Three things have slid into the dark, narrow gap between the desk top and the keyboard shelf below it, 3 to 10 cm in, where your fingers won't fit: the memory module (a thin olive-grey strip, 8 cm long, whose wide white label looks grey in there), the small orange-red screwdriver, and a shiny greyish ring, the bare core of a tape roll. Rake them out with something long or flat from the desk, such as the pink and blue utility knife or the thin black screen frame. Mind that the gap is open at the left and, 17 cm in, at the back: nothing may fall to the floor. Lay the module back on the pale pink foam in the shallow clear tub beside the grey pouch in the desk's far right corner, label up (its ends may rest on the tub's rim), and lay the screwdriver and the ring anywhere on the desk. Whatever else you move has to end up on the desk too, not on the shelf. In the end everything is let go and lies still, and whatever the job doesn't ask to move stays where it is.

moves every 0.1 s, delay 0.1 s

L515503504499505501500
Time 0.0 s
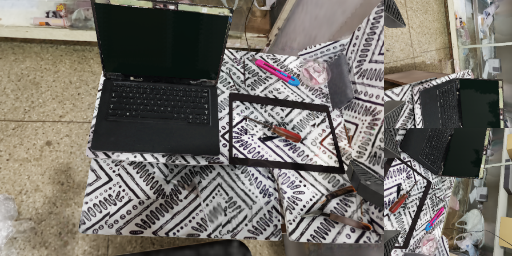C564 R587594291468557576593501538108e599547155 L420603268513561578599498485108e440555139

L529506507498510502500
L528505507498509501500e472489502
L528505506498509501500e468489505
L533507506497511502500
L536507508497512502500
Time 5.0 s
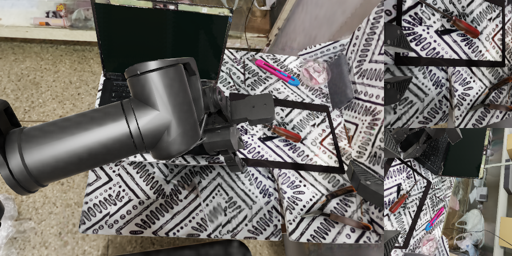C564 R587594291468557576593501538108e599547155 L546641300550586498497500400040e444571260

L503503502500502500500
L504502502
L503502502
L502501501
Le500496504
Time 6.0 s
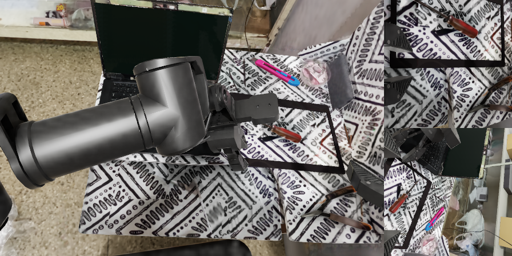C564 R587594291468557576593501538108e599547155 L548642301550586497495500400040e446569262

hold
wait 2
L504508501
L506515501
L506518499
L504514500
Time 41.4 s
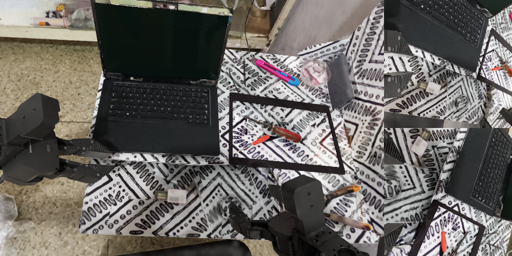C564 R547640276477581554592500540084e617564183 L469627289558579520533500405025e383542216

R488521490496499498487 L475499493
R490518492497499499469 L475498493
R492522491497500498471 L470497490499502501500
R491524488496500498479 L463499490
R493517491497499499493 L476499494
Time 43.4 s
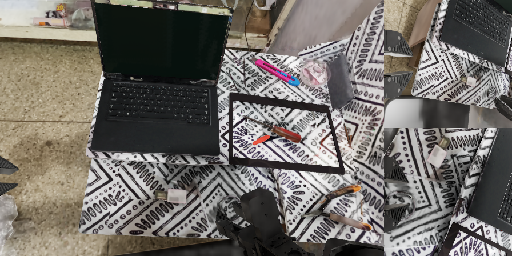C564 R539654269479586546591500542035e610572187 L429623278556582515526500404025e379522202

L497500499
hold
hold
hold
R499510502
R498518504
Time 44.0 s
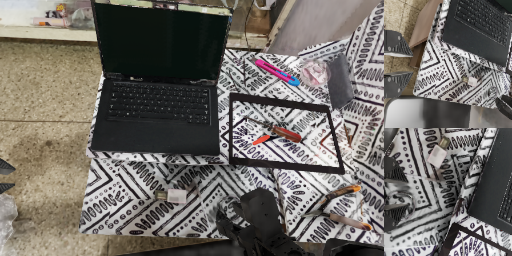C564 R539655270479586546591500542035e610573187 L428623278555582515526500403025e379522202

R498518504
R497514504
R498511503
R498509502
R498507502
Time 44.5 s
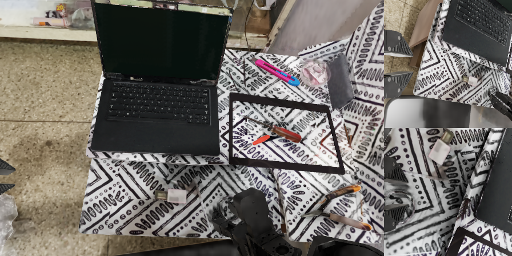C564 R538663271479586546591500542035e609575189 L428623278555582515526500403025e379522202

R498506502
R499505501
R499505500
R499506500
R499505501
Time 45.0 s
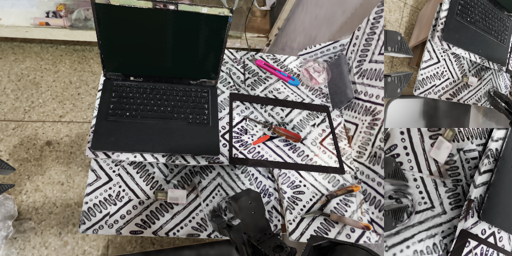C564 R538666271479586546591500542035e608576190 L428623278555582515526500403025e379522202

R499502501
hold
R499500501500500500465
R499500501500500500465
R500500500500500500476
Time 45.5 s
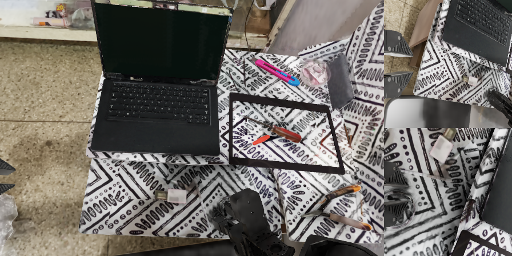C564 R538667272479586546591500542015e607576190 L428623278555582515526500403025e379522202

R500500499500500500495
hold
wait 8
R500482500
R500464500
R509452506501503501497
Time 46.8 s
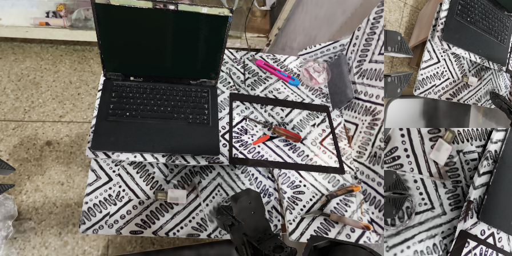C564 R538662271479587545591500542004e608575188 L428623278555582515526500403025e379522202

R518449509502506501497
R526461512503508500497
R529475512503509500497
R533482511503510500497
R522488507502507501497
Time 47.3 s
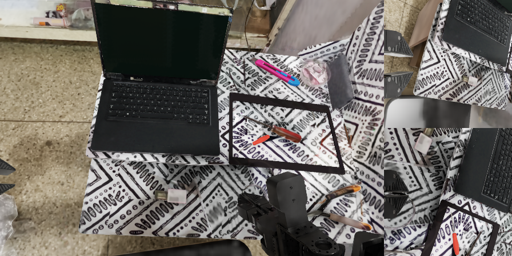C564 R548643276483585551595500531004e610570182 L428623278555582515526500403025e379522202

R524496506500505500497
R531499509499505500497
R538499512499506499497
R527500507499504499497
R526503507499504499497
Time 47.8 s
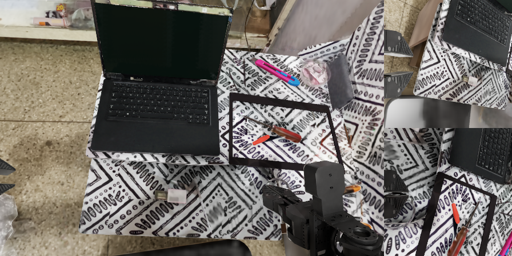C564 R562641280488585552598501522004e611566179 L428623278555582515526500403025e379522202

R531506508498505499497
R536507510499505499497
R526504508500503499497
R521507505499503499497
R517509504
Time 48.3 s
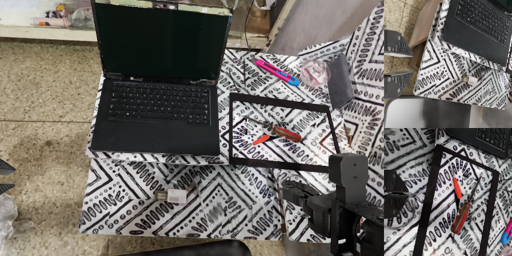C564 R575644283492586551599500515004e613565179 L428623278555582515526500403025e379522202

R517508506499502500497
R514506505499502499497e497504501
R508506504e496504501
R503507503
R501507501
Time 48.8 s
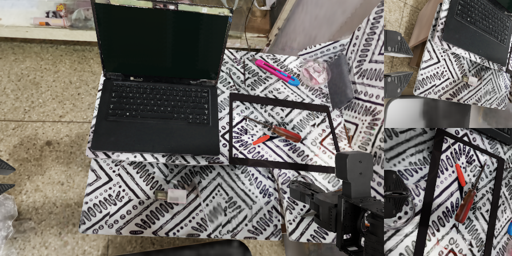C564 R581648285494587549599500512004e612566180 L428623278555582515526500403025e379522202

R500506501
R501506501
R501505502
R501505502
R501504502
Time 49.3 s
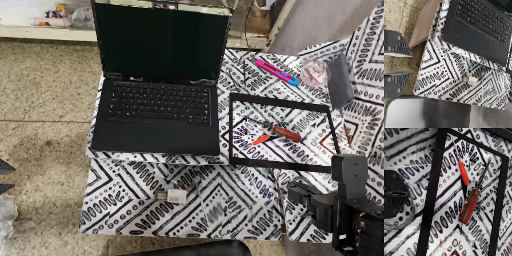C564 R581651285494587549599500512004e612566180 L428623278555582515526500403025e379522202

R500502501
hold
R501499502
R501499502
R501499502
R501499502
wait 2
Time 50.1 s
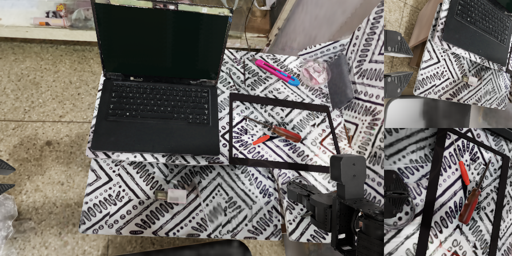C564 R581651285494587550599500512004e613567180 L428623278555582515526500403025e379522202

hold
hold
R500500500500500500522
R500500500500500500522
R500500500500500500517
R500500500500500500507
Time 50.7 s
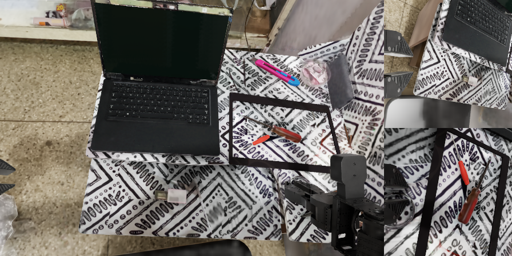C564 R581651285494587550599500512021e613567180 L428623278555582515526500403025e379522202

hold
hold
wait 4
R494484499
R488467499500499500500
R476473501502496500500
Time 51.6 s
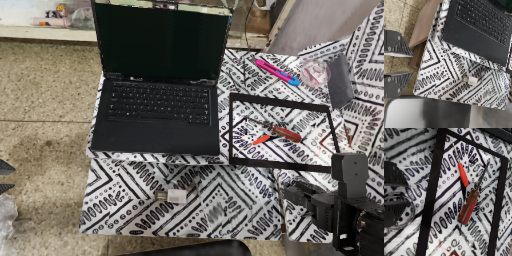C564 R580647284494587549599500513025e612567181 L428623278555582515526500403025e379522202

R469488502502493500500
R462496497501491501500
R475496500501494501500
R473498499500495501500
R468498499501494500500
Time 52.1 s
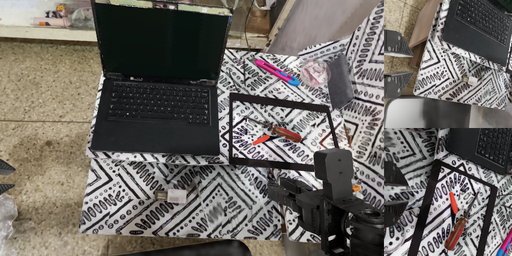C564 R566642284488586549597500523025e612569183 L428623278555582515526500403025e379522202

R461498499501492501500
R473499499501494500500
R474498500501494500500
R467499498501493500500
R462498499501493501500
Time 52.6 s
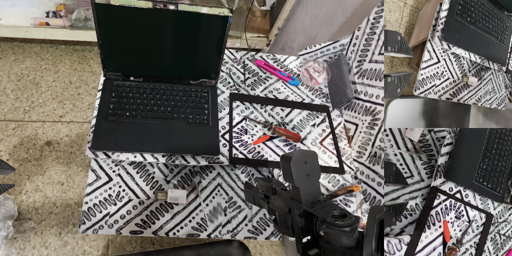C564 R551642283482585549594500534025e609574188 L428623278555582515526500403025e379522202

R473499499500495501500
R473498500501495500500
R468499499501493500500
R461499498501492501500
R474499500501495500500
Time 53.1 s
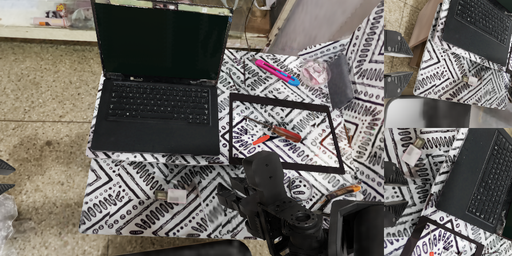C564 R535641282476585547589500545025e605580195 L428623278555582515526500403025e379522202

R472500499501495501500
R468502499501493501500
R462502498501492501500
R474501500501495500500
R477504500500490500500
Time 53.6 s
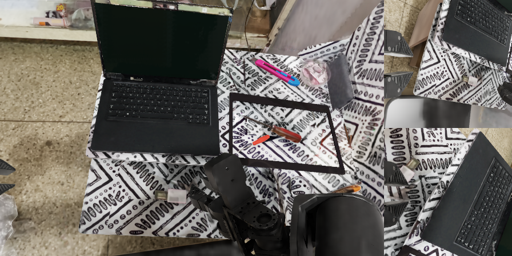C564 R519642281470584546584500554025e600584203 L428623278555582515526500403025e379522202

R475509500500485499500
R481508502501482499505
R486506501500480499505
R492506503501481498506
R491506503501481498500
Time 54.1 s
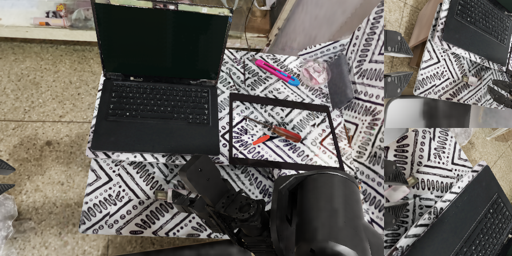C564 R509646280459585534564501577029e603585219 L428623278555582515526500403025e379522202

R491507502501480498505
R491507504501480498500
R491508503501481498505
R491508504501482499500
R496505503501489499500
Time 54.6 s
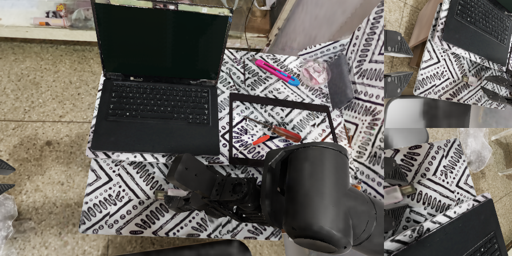C564 R504650280451585517533500594035e608579239 L428623278555582515526500403025e379522202

R498505503501491498500
R494506499500489499500
R496505502500489499500
R498504502500492499500
R497504503501493500506
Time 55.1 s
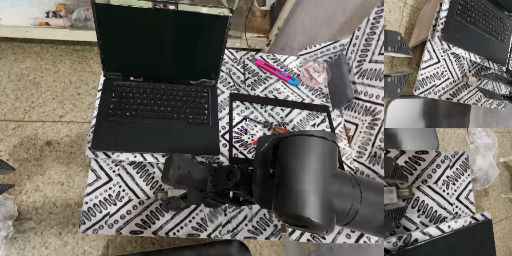C564 R501652280450586507515500599036e608575249 L428623278555582515526500403025e379522202

R496505500500492500506
R498505500500492499500
R497503501501493499500
R498502501501496500500
hold
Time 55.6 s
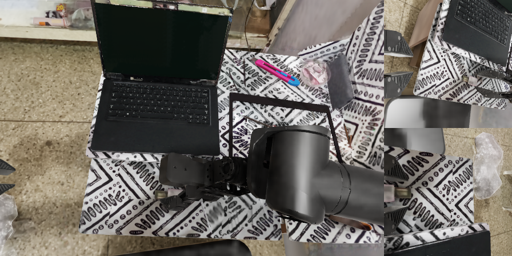C564 R500654281450586501502500600042e608572254 L428623278555582515526500403025e379522202

hold
hold
hold
R496511500500501500500
R493519501
R493521498499502500500
